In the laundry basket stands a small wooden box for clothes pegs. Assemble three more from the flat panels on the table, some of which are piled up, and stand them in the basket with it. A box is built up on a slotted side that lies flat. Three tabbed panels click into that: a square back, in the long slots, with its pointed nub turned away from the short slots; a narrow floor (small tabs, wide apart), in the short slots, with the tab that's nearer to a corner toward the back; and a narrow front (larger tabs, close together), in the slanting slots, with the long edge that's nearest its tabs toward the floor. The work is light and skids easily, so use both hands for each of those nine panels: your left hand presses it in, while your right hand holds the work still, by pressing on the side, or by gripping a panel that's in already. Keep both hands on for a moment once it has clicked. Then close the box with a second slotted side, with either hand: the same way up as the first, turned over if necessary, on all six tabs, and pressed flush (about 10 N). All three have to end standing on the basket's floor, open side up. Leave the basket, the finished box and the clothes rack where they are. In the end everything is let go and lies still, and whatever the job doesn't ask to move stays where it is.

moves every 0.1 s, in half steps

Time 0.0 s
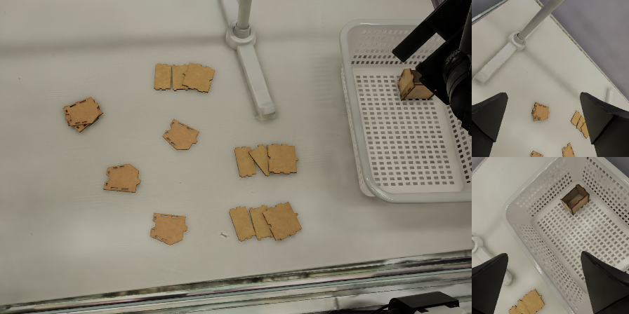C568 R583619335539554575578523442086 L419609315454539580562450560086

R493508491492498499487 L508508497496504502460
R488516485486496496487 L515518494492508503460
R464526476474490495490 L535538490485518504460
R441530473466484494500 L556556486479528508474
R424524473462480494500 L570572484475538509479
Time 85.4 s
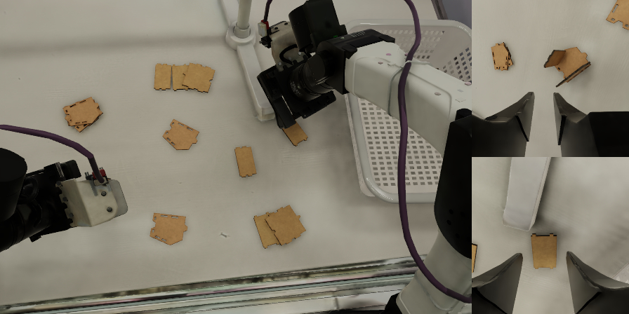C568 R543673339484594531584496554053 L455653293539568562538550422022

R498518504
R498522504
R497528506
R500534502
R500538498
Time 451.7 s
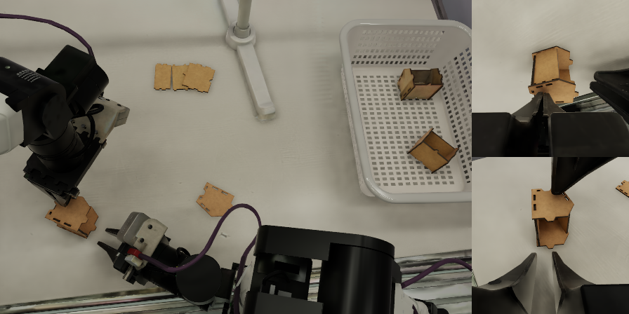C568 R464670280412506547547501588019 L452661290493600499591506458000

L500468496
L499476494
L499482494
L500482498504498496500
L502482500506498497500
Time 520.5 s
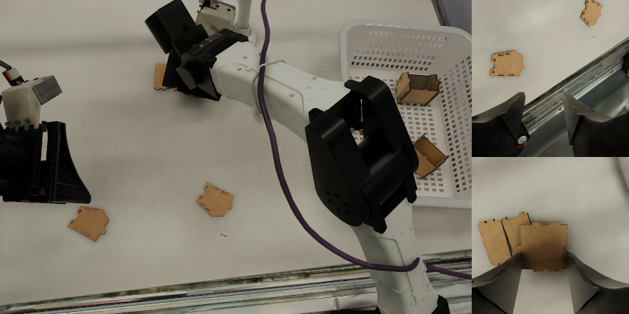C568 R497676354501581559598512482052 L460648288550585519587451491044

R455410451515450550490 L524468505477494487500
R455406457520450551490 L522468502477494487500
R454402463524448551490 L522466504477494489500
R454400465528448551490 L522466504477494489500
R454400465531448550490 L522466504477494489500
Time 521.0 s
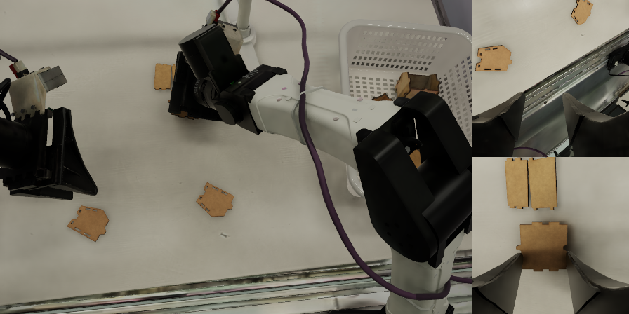C568 R494673341467577554593535506052 L463644290552585510585448501044

R456400461533446550490 L522468502475492489500
R456400459537446548490 L522468500475492489500
R459400457539446549490 L522466502475492489500
R459398457543446547490 L522466502475492489500
R459398455545446547490 L522466502475492489500
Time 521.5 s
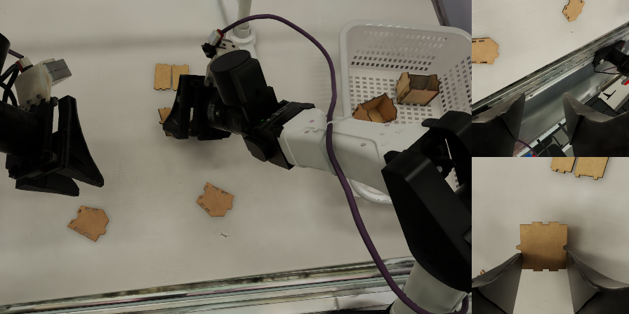C568 R490669329438563547579553532052 L465641292554584501583446512044

R461396455547446546490 L522466502475492489500
R463398452549446546490 L522466502475492489500
R465398452551448544490 L522468504477492489500
R468398448551448544490 L520470504479494490500
R470400446553448544490 L518474502483496492500
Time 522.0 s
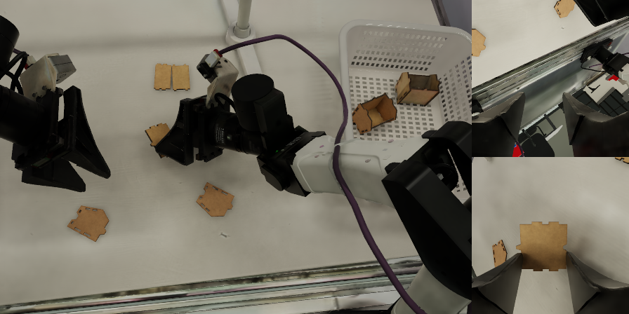C568 R487666320419545537558559556052 L467639293557582494581445521044

R470400442555448544490 L514474504487496492500
R473402439558448543490 L512478501491498493500
R473408437558448541490 L510478501493498493500
R475416435558450539490 L508482499495500493500
R476426429556450537490 L508482499496500496500
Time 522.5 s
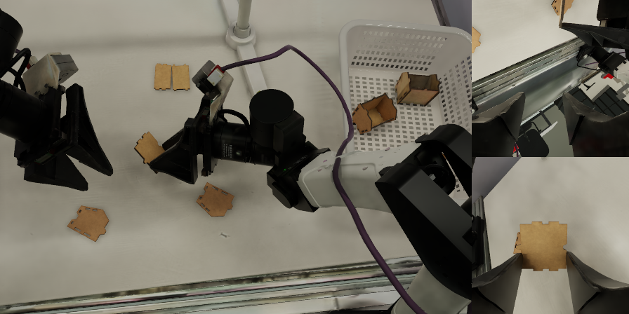C568 R484657310404519520527553581052 L468638294558581491580446525044

R478440425555452534490 L508482501496500496500
R480452427549456530490 L506482501496500496500
R485458438543462525490 L506484501
R486462448540468523490 L504490498
R489466456536474520490 L502496498
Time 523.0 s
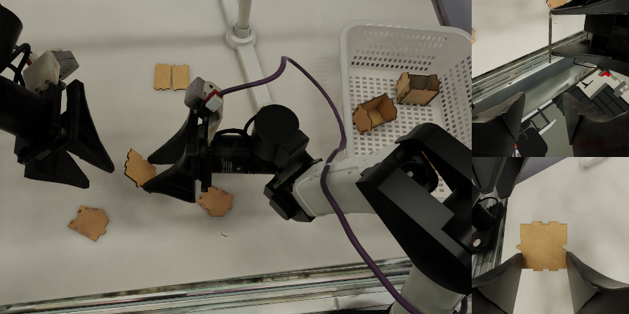C568 R481652301400505502504539592052 L469636294559580490579445525044

R490474461530476515490
R492478461527480513490
R494478467523482513490
R491480469523484511490
R491486469521484510490
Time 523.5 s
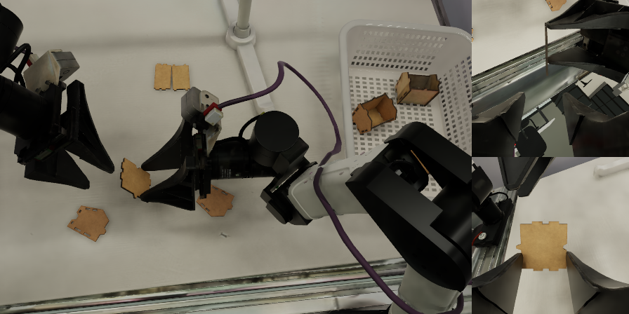C568 R480651298400500494495532595052 L469635294559580490579445526044

R493486473517488508490
R495486477515490508490
R496486483513492506490
R498486486513494506490
R497486488511494505490
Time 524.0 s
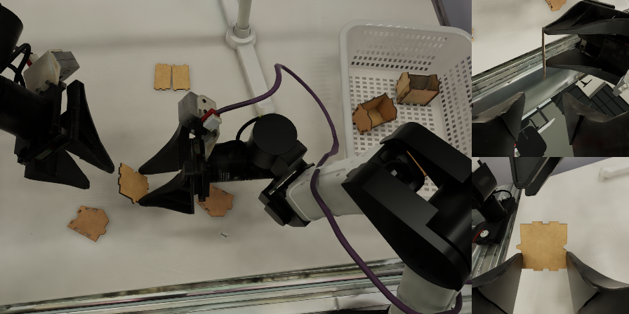C568 R479651296400499491491529595052 L469635294559580490579445526044

R497488488511494505490
R497486488509494505490
R499488492508496505490
R498490496506498503490
R500492500
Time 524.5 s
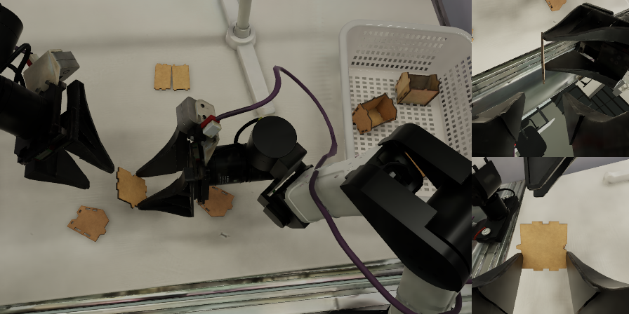C568 R479650294401498488488524596052 L469635294559580490579445526044

R500494500
R500494500
R500494502
R500494500
R500494500
R500494500
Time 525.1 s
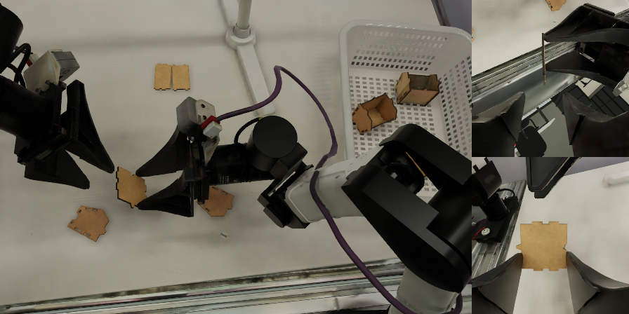C568 R479649294401497488488523597052 L469635294559580490579445526044

hold
hold
R500504502
R500504502
R500504500
hold
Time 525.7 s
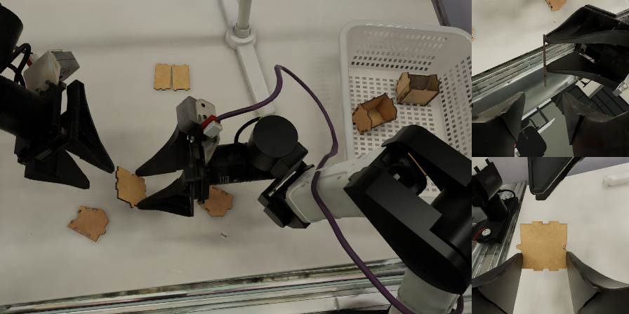C568 R479649294401497488488523597052 L469635294559580490579445526044

hold
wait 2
L502502502
L504504504502498500500
L509510507
L515514508502498502500
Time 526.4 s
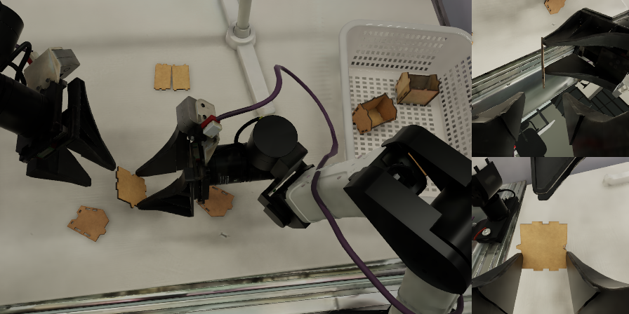C568 R479649294401498488488523596052 L470636295560580492579444525044

L522522504
L524530503500500504500
L522538498
L519544494495500506500
L513544491493500505500
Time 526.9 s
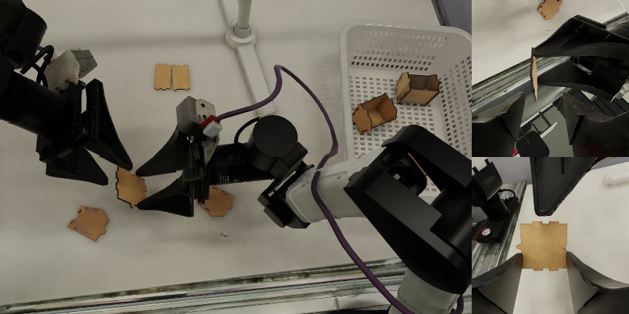C568 R479649294401498488488523596052 L475638296560580492579443523044

L509538489493500505500
L506536487493500505500
L504532486493500505500
L500528486495500506500
L497526488495500506500
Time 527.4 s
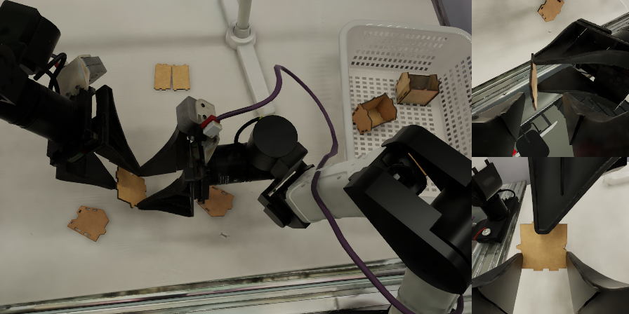C568 R479649294401498488488523596052 L477641295559580491579444523044

L495524487495500506474
L495522489495500506474
L495524489495500506477
L499522490496500502494
L499520490496500502491
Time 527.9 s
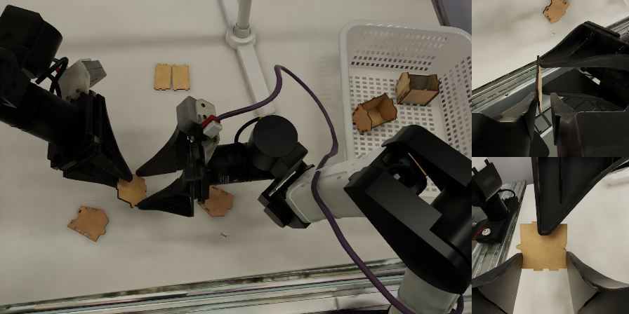C568 R479649294401498488488523596052 L477642295558581491580445524015

L499518492496500502494
L499516492496500502495
L503512492
L503512492
L503510492
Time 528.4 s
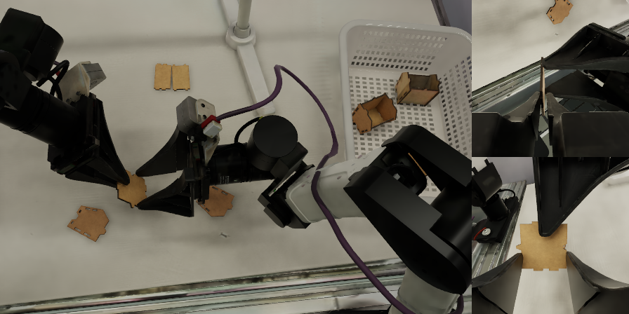C568 R479649294401498488488523596052 L476644295557582491581446524007

L503510492496500498494
L503510492496500498494
L505506494
L504504496
R498496504 L502502496
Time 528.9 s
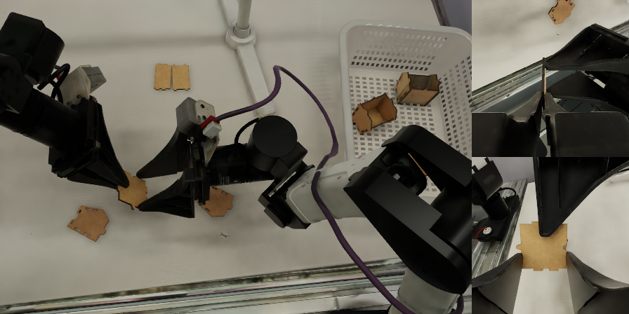C568 R479650294401499488488524596052 L476645294557582490581447526003

R498496504
R498494504
R498494504
R498494504
R498494504
R498494504
R498494504
R498494504
R498494504
R498494504
R498494504502502504518
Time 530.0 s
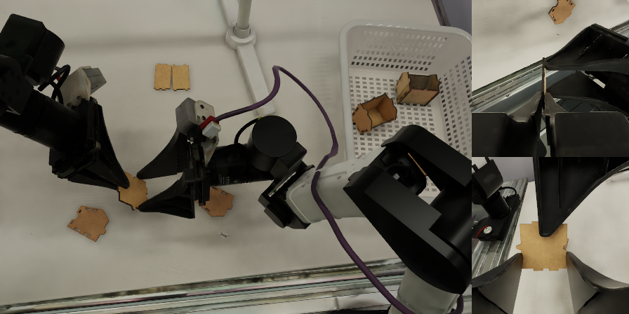C568 R479650293401499487487525596052 L477645294557581490580447526002

R498494504502502504518
R498494504502502502516
R502510500494500495500 L496498504
R502516500493500493500 L496498504
R504518498493500491500 L494498503
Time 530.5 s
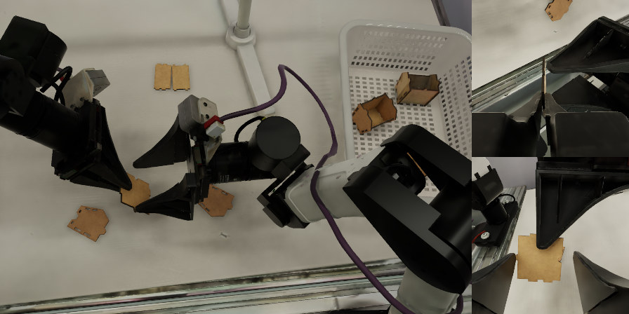C568 R478647294401494488487520597068 L477645293559580489579445525003

R504520496493500491500 L494498503
R506518497493498493500 L494498503
R511514495493498493500 L496498504
R519508496494496495500 L494498503499496506498
R526502499496496496500 L494500501499494508498
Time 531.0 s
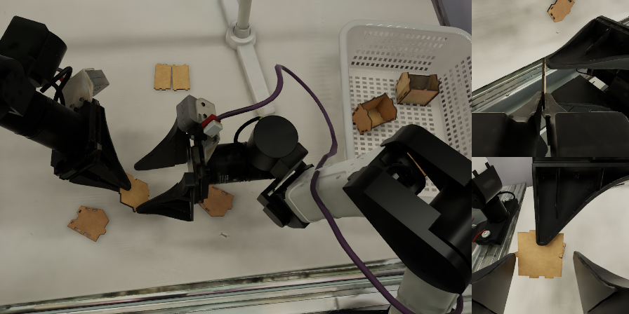C568 R478648294401496488488523597068 L477645293558581489580446525003

R536494500 L486504498494488515498
R544488503 L478508496490480521498
R545482509502502500500 L469512490487472529498
R541478515504506500500 L461514486484464534498
R529492513505520494500 L454516481484458538498
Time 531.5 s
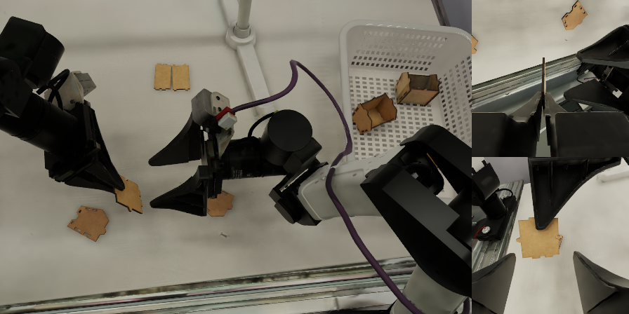C568 R484648297400499491491525596068 L474647293549587491582457538003

R517504514507530489500 L449522474481456542498
R500520502510542481500 L447526470479454542498
R485528494515548476500 L447528472481454542498
R472540477517548470500 L447528472483452542498
R471544475518550466500 L447528472485452543498
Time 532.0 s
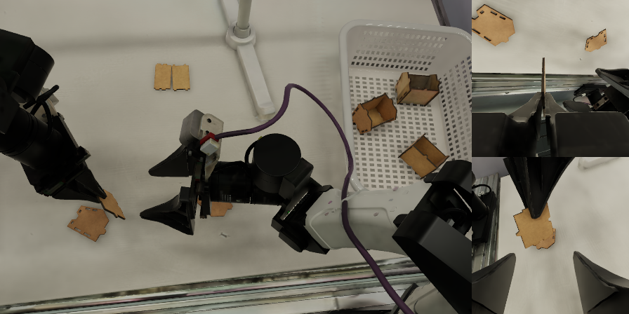C568 R481652292401511511513521597068 L467650291531595493577479561003

R472546477520552462500 L447528472487450543498
R474544477522552462500 L445528470489450543498
R468534478524542468500 L443530469491448545498
R458516483523534476500 L443528471493448545498
R447504502521524488460 L446530476495452542498
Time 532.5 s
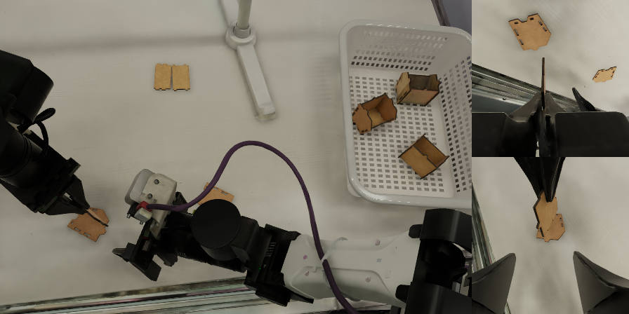C568 R472659281409529531534506594063 L461653288512599495560496580003

R442512512517516496460 L452532481498456538498
R453534523510510497460 L460538483501468530498
R463538526506506499469 L470538485502478522498
R467520524508504505474 L475536489500484516498
R465498522507502511489 L482530496503490512498
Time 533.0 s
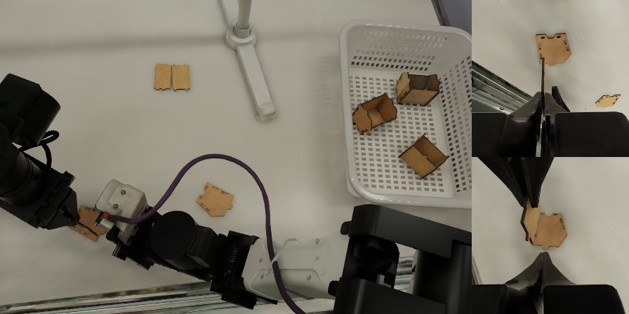C568 R466670283414535536539501592000 L457659285501600494548505588003

R467486522509502513500 L486524500503494510498
R469484521509500513500 L486522498501496508498
R474486519507500511500 L486520496501496508498
R478490520507500511500 L487520494499496508498
R478490518507500511500 L487518494499496508498
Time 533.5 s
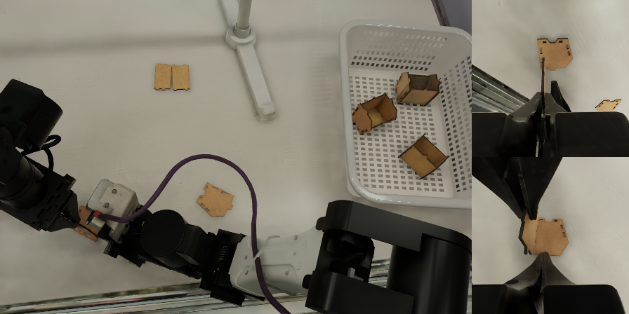C568 R463672284413535536539501592000 L457661284500600494547505588003

R478492518507500509500 L488514497501498508498
R480488516505500509500 L488514499501498508498
R482480516507500511500 L488514499501498508498
R486478515505500511500 L486514496499498508498
R489480513505500511500 L488510497499498506498
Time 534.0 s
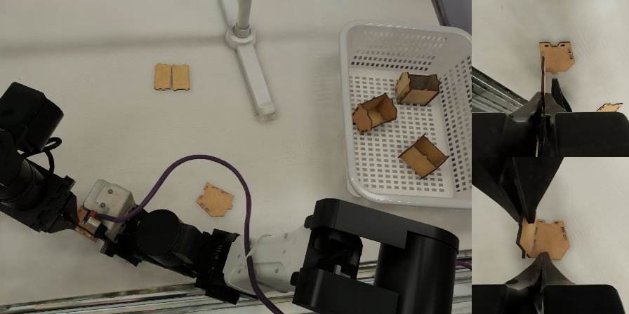C568 R462673284413535536538501592000 L456662284498600494546506589003

R490480513505500509500 L492506499
R489480513505500509500 L496502502
R491482511505500509500
R493484509505500507500
R497492506
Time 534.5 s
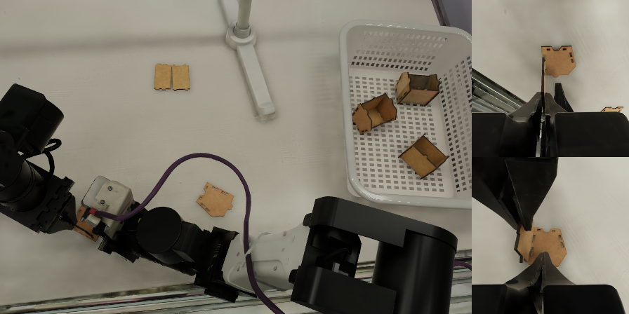C568 R460671286412531537539500592000 L455663284496600494546507589003

hold
hold
hold
R500504498
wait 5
L502502500
R498504500500500502500 L502504502502500500498
R496512502 L504508504
R492518503 L501512506
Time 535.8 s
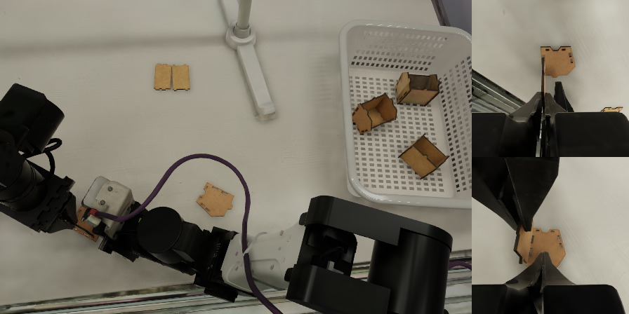C568 R460673286412531537539499592000 L455663284497600495546506589003

R494520503 L502516502
R494516503500500502500 L500520498502498502498
R496504504 L500514498
R496500504 L500510498
R498500504 L500508500
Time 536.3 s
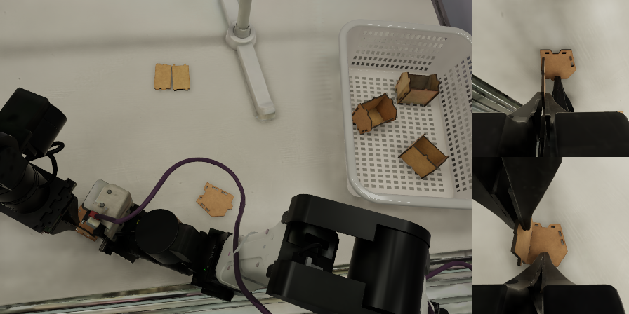C568 R459676286413532537539499592000 L455665284497600495545506589003

R500504502500500502500 L498506498
R502508500498500498500 L498506498
R506512501
R508518499497500494500
R510520499497500494500
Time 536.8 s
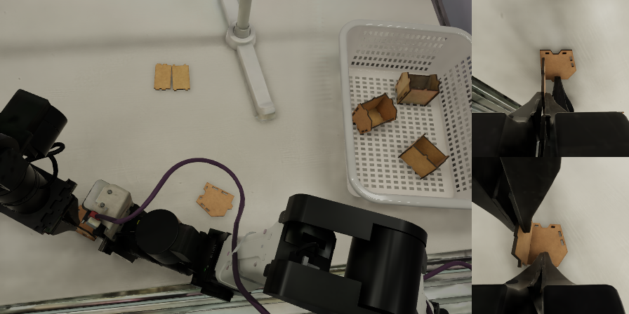C568 R459676287412531537539499592000 L455666284496600495544506589003

R512524497497500492500
R514528498497500490500
R512528497497500490500
R512528497497500490500
R514528498497500490500
R514528498495500489500
